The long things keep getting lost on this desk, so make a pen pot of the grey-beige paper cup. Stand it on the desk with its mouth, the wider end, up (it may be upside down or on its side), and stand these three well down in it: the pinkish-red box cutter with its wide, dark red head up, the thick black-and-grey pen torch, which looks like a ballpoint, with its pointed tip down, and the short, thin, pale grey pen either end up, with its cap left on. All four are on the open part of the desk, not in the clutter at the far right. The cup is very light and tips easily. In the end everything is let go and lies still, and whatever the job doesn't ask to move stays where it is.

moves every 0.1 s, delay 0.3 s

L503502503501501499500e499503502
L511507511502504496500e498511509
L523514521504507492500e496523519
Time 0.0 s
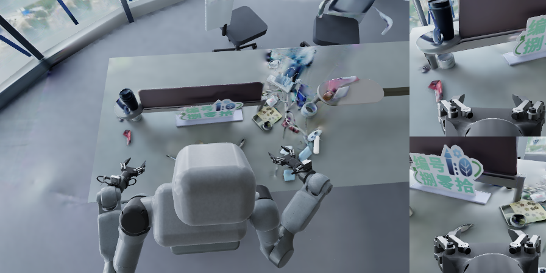C568 R600771340462557573589502545090e577751214 L405771326513559580598503481089e417728183

L535520531507511490500e494532528
L549524537508515488500e493537538
L561527540507519488500e490541548
L571527540508523489500e489540556
L577526537508526491500e488537563
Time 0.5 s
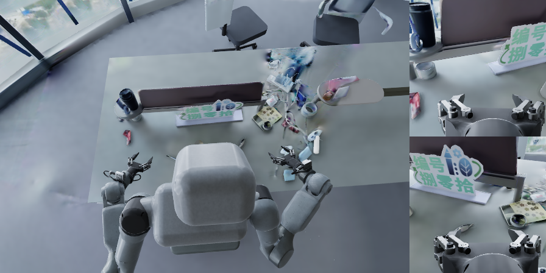C568 R600771340462557573589502545090e577751214 L419777338534547581593493465089e414738194

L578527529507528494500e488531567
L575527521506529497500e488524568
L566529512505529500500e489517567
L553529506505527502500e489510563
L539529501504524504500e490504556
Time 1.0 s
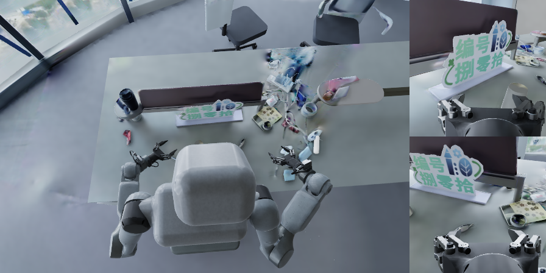C568 R600771340462557573589502545090e577751214 L454788354571531563569490428089e408754220

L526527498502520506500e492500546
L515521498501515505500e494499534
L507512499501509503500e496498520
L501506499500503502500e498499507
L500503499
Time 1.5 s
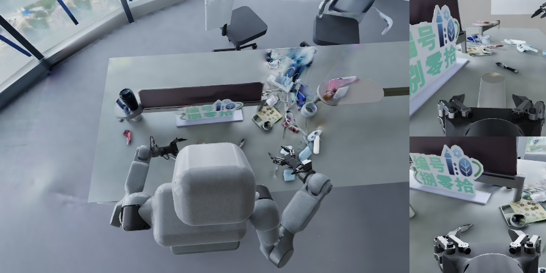C568 R600771340462557573589502545090e577751214 L477801356590532529532499405089e402758247

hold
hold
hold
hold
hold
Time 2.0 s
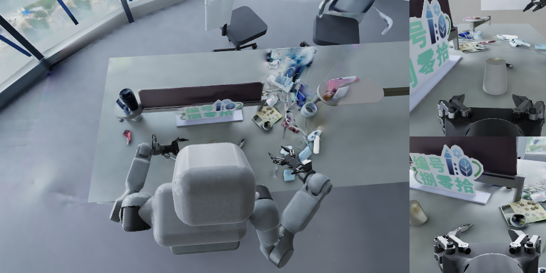C568 R600771340462557573589502545090e577751214 L478803356591534525527500404089e402758252

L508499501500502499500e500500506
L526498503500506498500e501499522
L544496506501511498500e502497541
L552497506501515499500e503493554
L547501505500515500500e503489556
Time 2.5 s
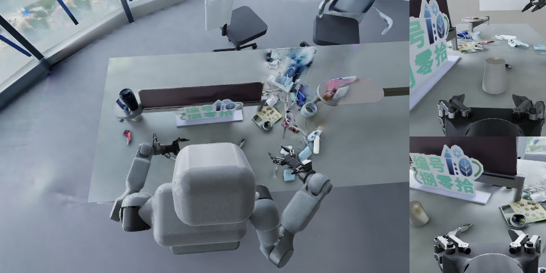C568 R600771340462557573589502545090e577751214 L482803357592533522523499403089e402757257

L533505505500512502500e502487548
L518506503500507503500e501490531
L506503502500503502500e500495513
hold
hold
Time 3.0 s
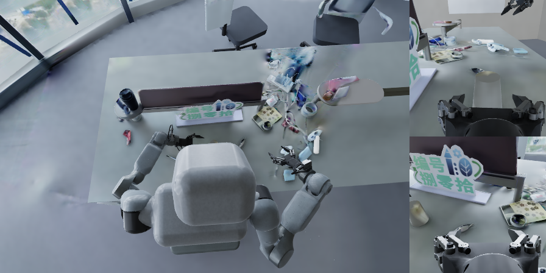C568 R600771340462557573589502545090e577751214 L502803359594533501502500400089e402754277

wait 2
L511505501
L521510500
L527512499
L525512500
L521510501
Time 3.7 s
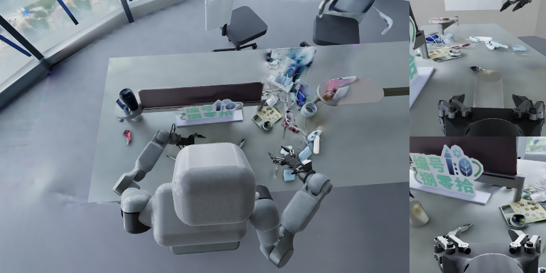C568 R600771340462557573589502545090e577751214 L505804360594534501501499400089e403754280

L517508500
L511506500
L508504500
L504502501501500500461
L502500501501500500461
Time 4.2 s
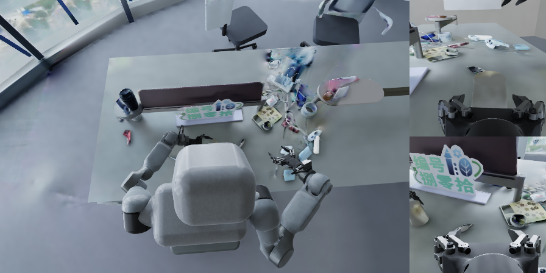C568 R600771340462557573589502545090e577751214 L516810360594534500501499400089e411756283

L500500501501499500472
L500499501501499500487
L500499500500500500487
L500500500500500500487
L500489501
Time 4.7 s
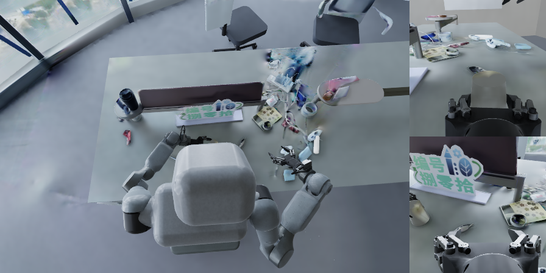C568 R600771340462557573589502545090e577751214 L518810360594534501501500400064e412756283

L500477501
L500470501
L501469500
L501481500
L501492500
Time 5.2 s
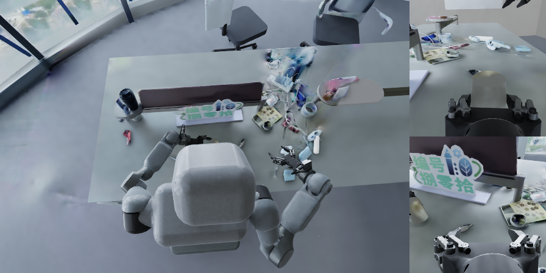C568 R600771340462557573589502545090e577751214 L518805360594535501501499400064e410756282

hold
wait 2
L497498501503502503490
L495497502505505506490
L495496503508508509490
L495498503510509512490
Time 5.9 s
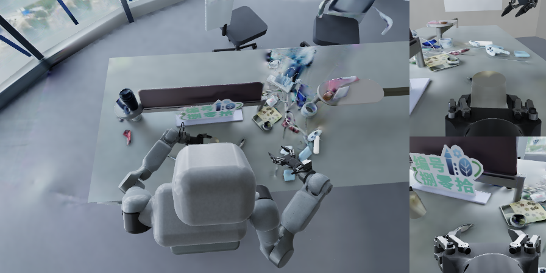C568 R600771340462557573589502545090e577751214 L518799360594535501501501400064e408755283

L493500503511509513490
L492499503511509512490
L491501503511509512490
L491501504511509513490
L490501504510510513490
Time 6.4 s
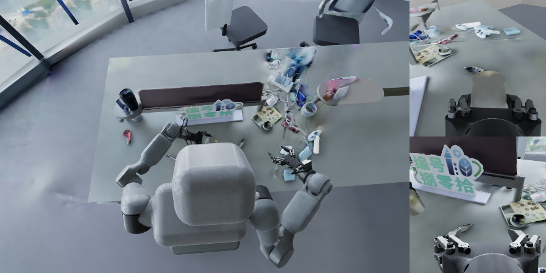C568 R600771340462557573589502545090e577751214 L513799361583555495484516403064e405749291

L489501505511510512490
L488503506511509512490
L488504504510509512490
L488503505511510513490
L487503505511510513490
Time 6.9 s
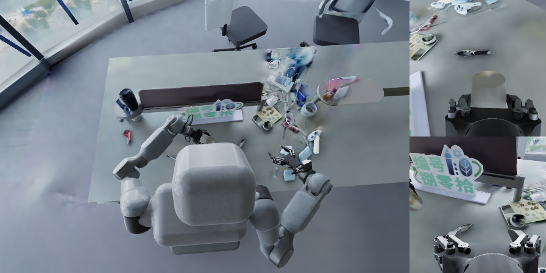C568 R600771340462557573589502545090e577751214 L507801364568573495465526410064e403743298

L488503505510510512490
L487505505510510512490e496482515
L487505505511509513490e495481515
L486505506511509513490
L487505504510510512490
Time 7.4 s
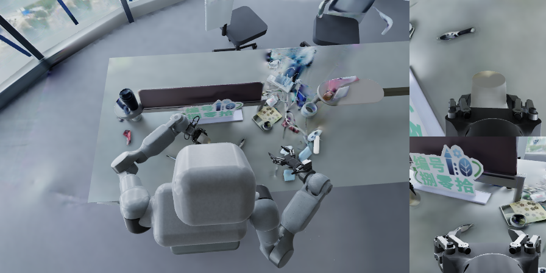C568 R600771340462557573589502545090e577751214 L499804367546589500442530424064e402737305

L487505505510510513490
L489505504510510513490
L491505504511510512490e501484513
L490506504510510512490e501483513
L488505504510510513490
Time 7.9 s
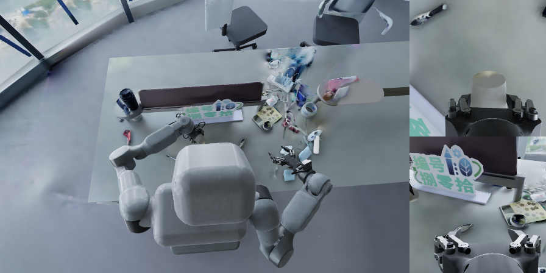C568 R600771340462557573589502545090e577751214 L491806370524596512424526441064e401730311

L490505503510509513490
L492506502510509513490
L493506502510510513490e508488512
L494506502510510512490e509486514
L493507503511510512490
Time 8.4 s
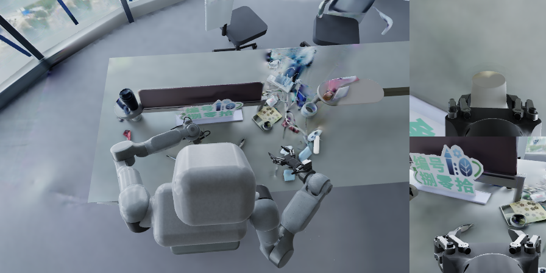C568 R600771340462557573589502545090e577751214 L485809373506597526412517456064e402725315

L493510502510509512490
L497508499505506508490
L500507499501502503490e507493507
L498507502e504492507
L498507503
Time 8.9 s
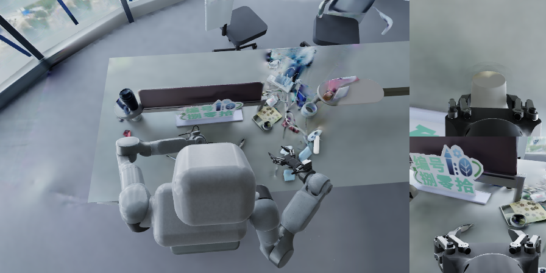C568 R600771340462557573589502545090e577751214 L482812374491590542404503473064e406722320

L499505502
L500505501
L501507500
L500507500e504495504
L500506500e503493505
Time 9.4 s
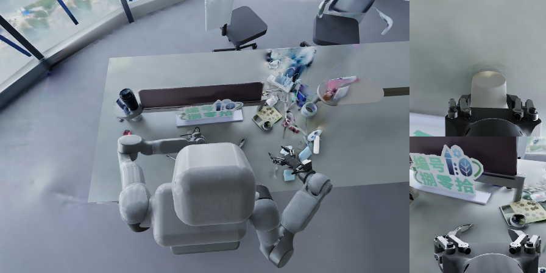C568 R600771340462557573589502545090e577751214 L481815374489590543404501474064e408720322

L499504502
L499503501501500500526
L499502501500500500526
L499502500500500500520
L499501501500500500505
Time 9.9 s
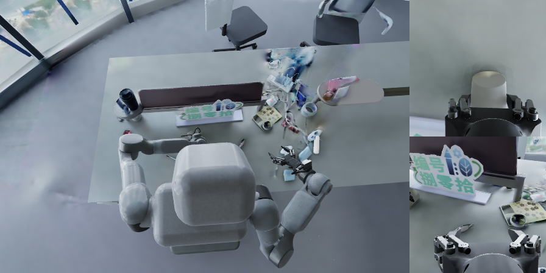C568 R600771340462557573589502545090e577751214 L482817374490590543404501474066e409719323

hold
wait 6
L500498500496500499500
L500497501492500499500
L500492507489500497500
L500491508486500496500
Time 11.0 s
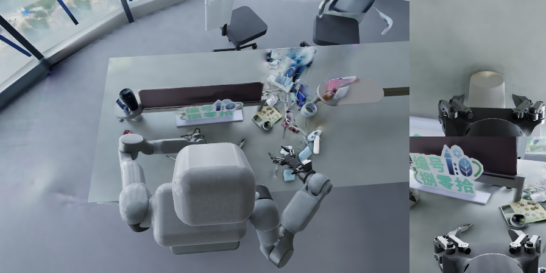C568 R600771340462557573589502545090e577751214 L482819373490591540403501474089e409719323

L498492510485499496500
L499493510485499496500
L500495509486499497500e508488509
L500496509486499497500e512488510
L499497509485499497500
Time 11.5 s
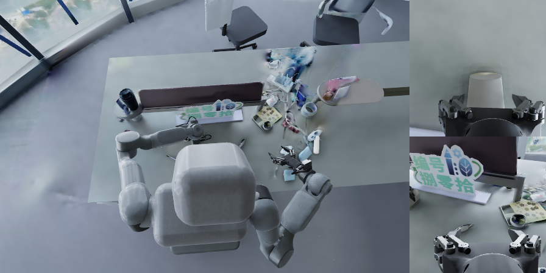C568 R600771340462557573589502545090e577751214 L481817374496599516403501475089e409716324

L497499509485498497500
L498500509485499497500
L498502508485499497500
L498501508492498499500e517495507
L497501505e506494504
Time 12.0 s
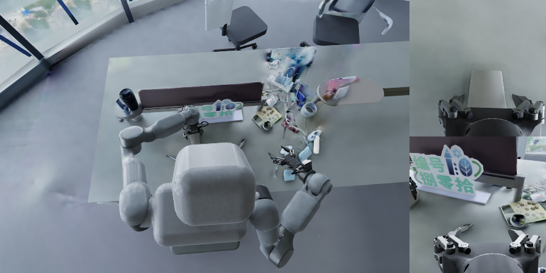C568 R600771340462557573589502545090e577751214 L482816375505599484403500475089e415712328

L498499502
hold
L502499501
L502499501
hold
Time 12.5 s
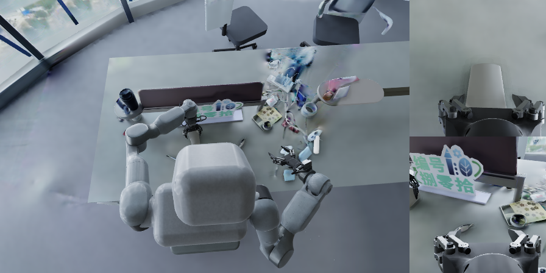C568 R600771340462557573589502545090e577751214 L481817376506597477404500473089e420712330

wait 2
L501502499
L502504498500501499500
L502505498
L500506497
L500504498500500500466e502494503
L500502499500500500466e502494503
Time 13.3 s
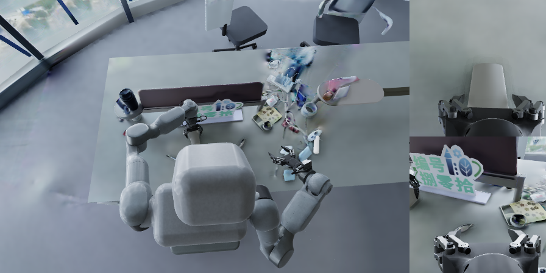C568 R600771340462557573589502545090e577751214 L482817376507597477403501474089e420711331

L498500501500500501476
L500500500500500500487
L500500499500500500487
L500500499500500500487
L500489499
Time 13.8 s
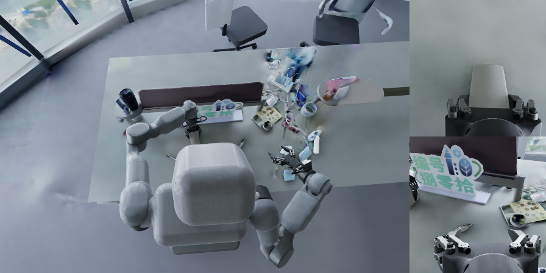C568 R600771340462557573589502545090e577751214 L482818376507597477404501474068e420710331

L500478500
L501471502
L502471501
L501482500e496483504
L502493500e500489503
L498500500
hold
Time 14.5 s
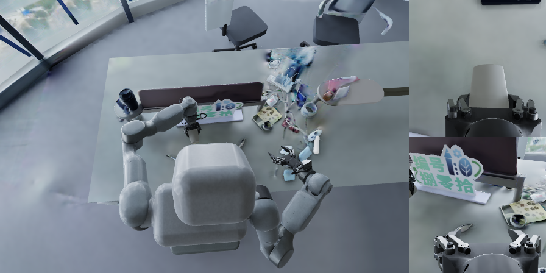C568 R600771340462557573589502545090e577751214 L482808376507597477404501473068e417706332

hold
L501498499504503499490
L501496500508505498490
L501495499511507496490
L501496499514509495490
L501496496515510495490
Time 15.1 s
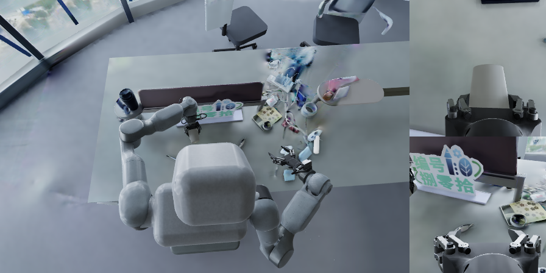C568 R600771340462557573589502545090e577751214 L481807376507598481403502476068e415703332

L503496495515510495490
L503497495514510495490
L503498495514510495490
L502499495514509495490
L502499494514509495490
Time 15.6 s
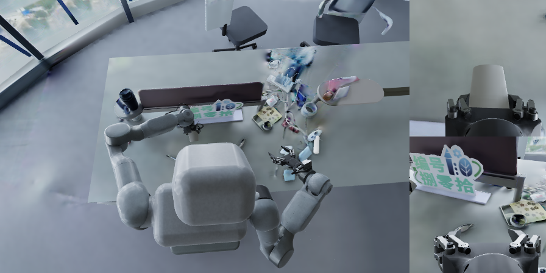C568 R600771340462557573589502545090e577751214 L481805378513599507401514494068e401700326

L501499494514510495490
L501500494514510495490
L501501495514509495490
L501502494514509495490
L501502495514509496490
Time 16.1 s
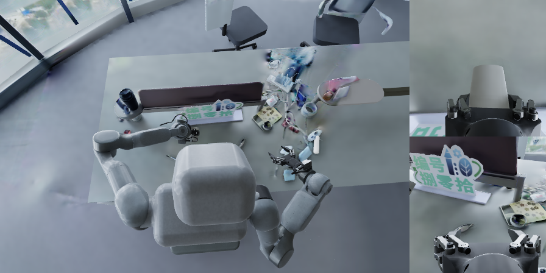C568 R600771340462557573589502545090e577751214 L482803379525590534404520518068e389701318

L500503495514509496490
L501502496514509495490
L498504495513508495490
L499504496514508496490
L498504497514508496490
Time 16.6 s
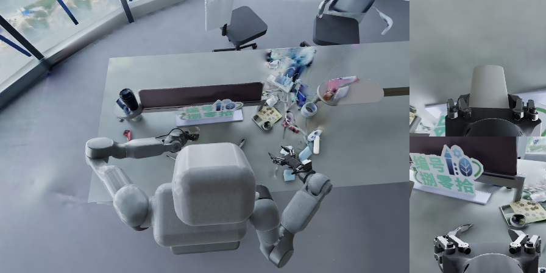C568 R600771340462557573589502545090e577751214 L483802378538577552410519538068e382703311

L497506498514508496490
L495507500514508496490
L496507499514508496490
L495507501515508496490
L495510501514508496490
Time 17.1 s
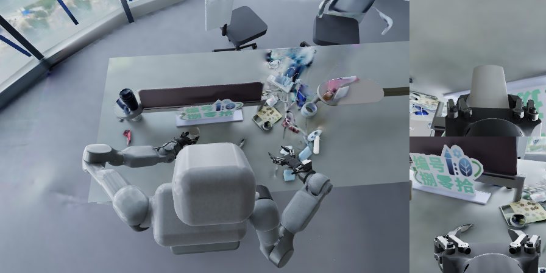C568 R600771340462557573589502545090e577751214 L485802377555554563420512559068e379708305

L495513501514508497490
L495516502508504499490e503522490
L495518502e501520488
L497511504
L497509503
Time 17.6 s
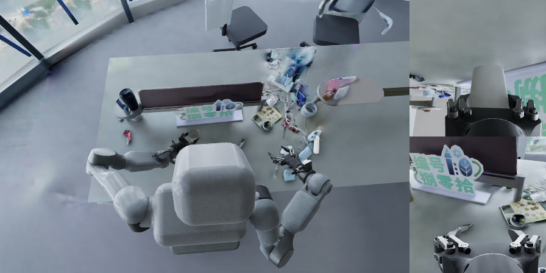C568 R600771340462557573589502545090e577751214 L485805377567535565430501571068e380714303

L499507502
L499505502e499510491
L499502502501500500522e498509490
L496501503500499500522
L497500503500499500517
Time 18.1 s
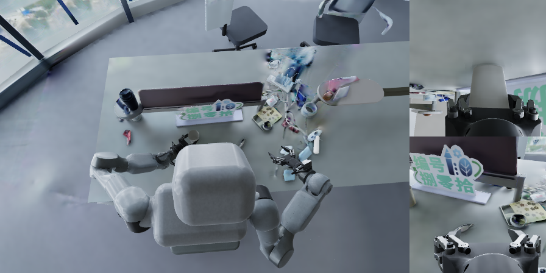C568 R600771340462557573589502545090e577751214 L485810377567535565430501572068e381720300

L498500502500499500505
L498500502
L498500501
hold
L496492497
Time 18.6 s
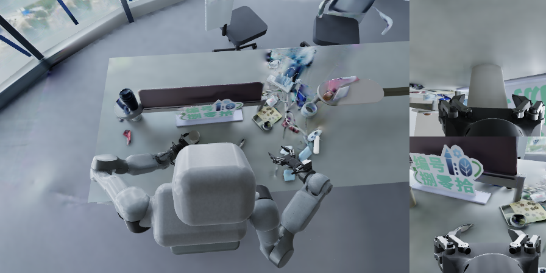C568 R600771340462557573589502545090e577751214 L484811377567534566430501571089e381721298

L493483493
L491473490
L491468487
L491462486500501500489e476481476
L491458486500501499489e476480474
L497471492500500498492
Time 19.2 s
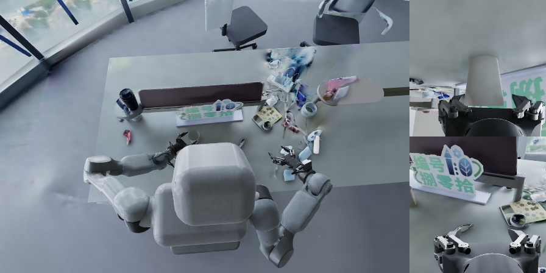C568 R600771340462557573589502545090e577751214 L480803375566535567429500570089e376717294

L503489497
L504498499
L502499500
L502499500
L501499500
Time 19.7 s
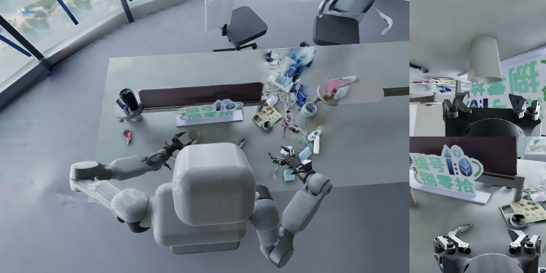C568 R600771340462557573589502545090e577751214 L477792370566535566429501571078e368709286

hold
L492500502497497501500
L482501503494494502500
L472501505491491503500
L467503506489490503500
L479500504493494502500
L479501504494494502500
L471503505492493502500
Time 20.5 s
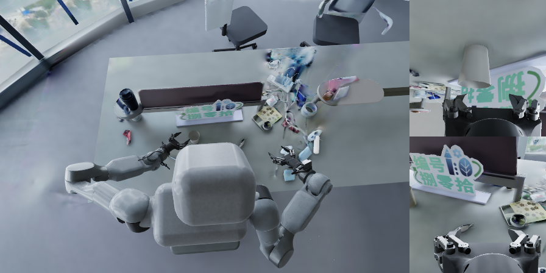C568 R600771340462557573589502545090e577751214 L468794372558545568422506563078e366707284

L467503507492492503500
L468503507493493503500
L468503506493493502500
L463504507492492502500
L463505508493493503500
